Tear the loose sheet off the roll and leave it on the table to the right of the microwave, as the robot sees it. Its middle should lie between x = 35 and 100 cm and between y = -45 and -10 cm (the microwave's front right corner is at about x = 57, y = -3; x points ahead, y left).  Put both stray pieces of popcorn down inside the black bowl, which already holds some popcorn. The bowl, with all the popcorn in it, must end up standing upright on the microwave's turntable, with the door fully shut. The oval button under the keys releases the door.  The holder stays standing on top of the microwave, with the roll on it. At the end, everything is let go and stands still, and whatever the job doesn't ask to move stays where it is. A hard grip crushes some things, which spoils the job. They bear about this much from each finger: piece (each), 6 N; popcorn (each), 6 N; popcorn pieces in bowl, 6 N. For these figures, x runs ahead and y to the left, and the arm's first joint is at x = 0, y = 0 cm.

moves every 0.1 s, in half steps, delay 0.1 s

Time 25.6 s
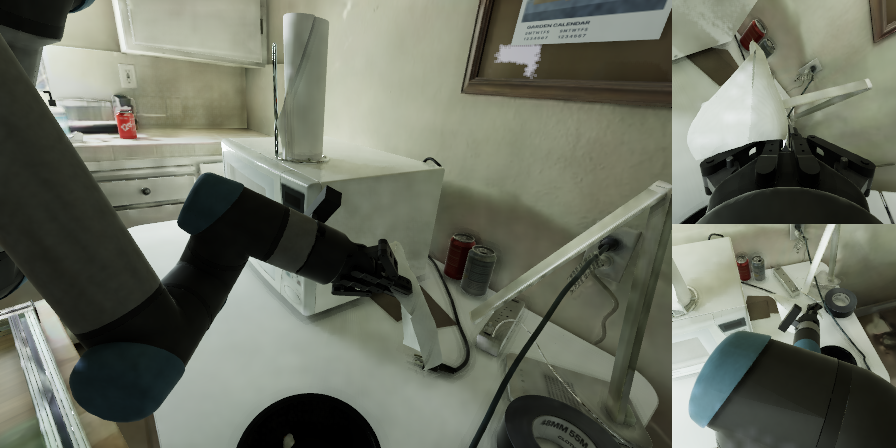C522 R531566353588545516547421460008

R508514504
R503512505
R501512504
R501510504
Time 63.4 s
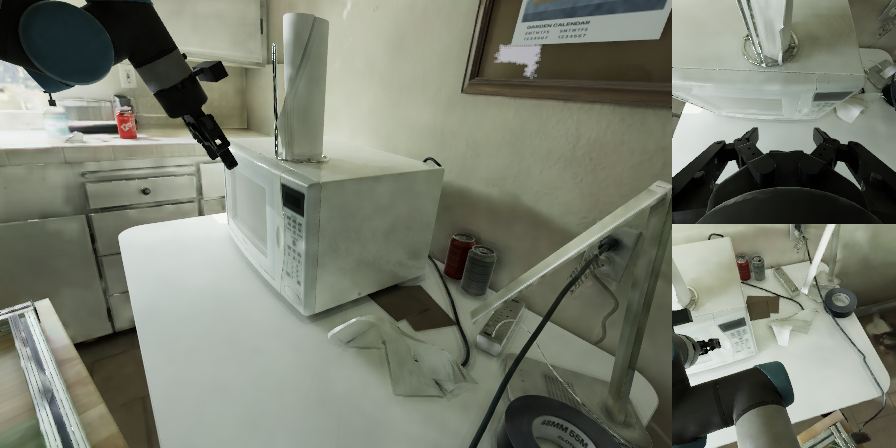C522 R449538412539587530560500420085

hold
hold
hold
hold
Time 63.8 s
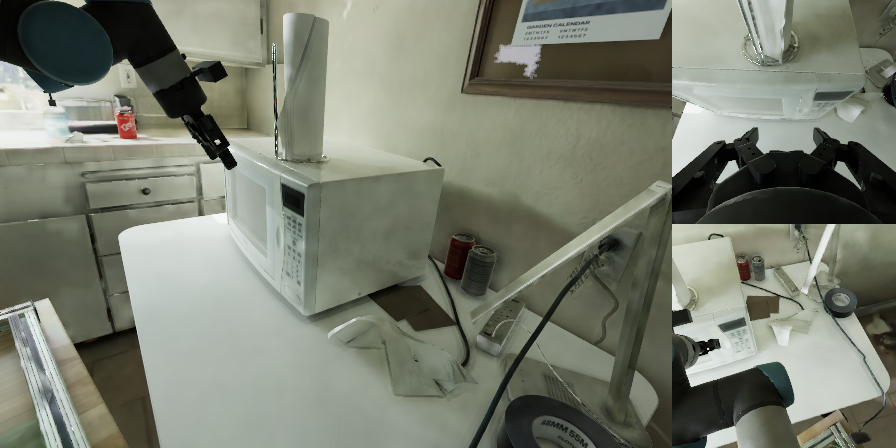C522 R449538412539587530560501420085

hold
hold
hold
hold
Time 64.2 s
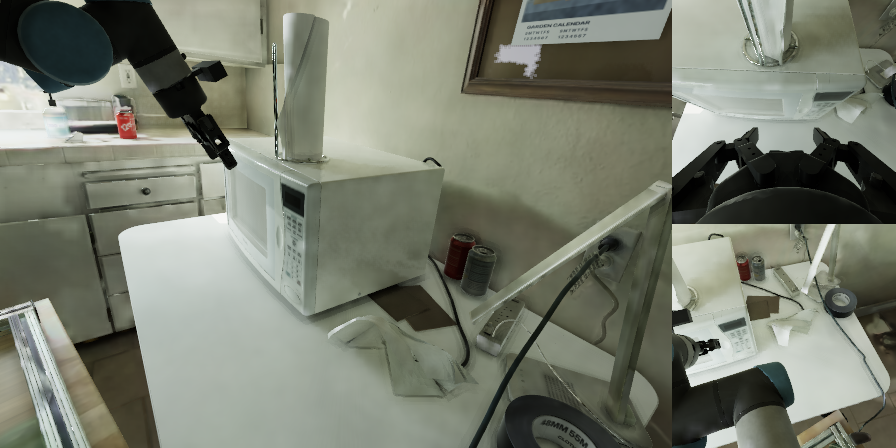C522 R449538412539587530560501420085

hold
hold
hold
hold
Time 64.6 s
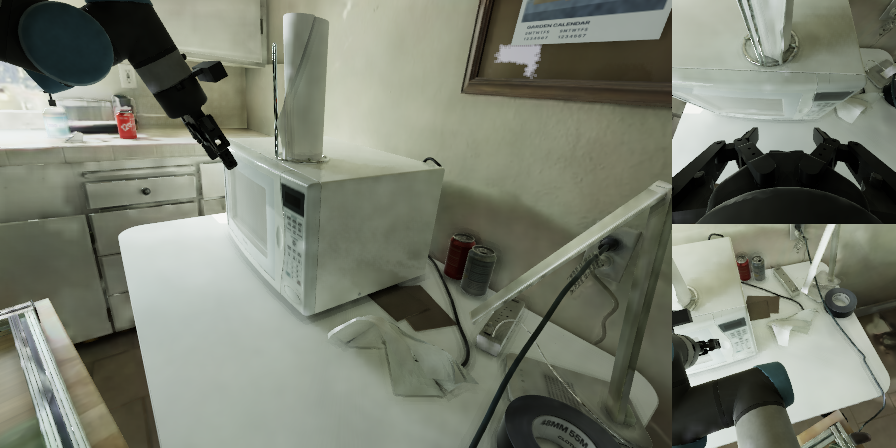C522 R449538412539587530560501420085

done
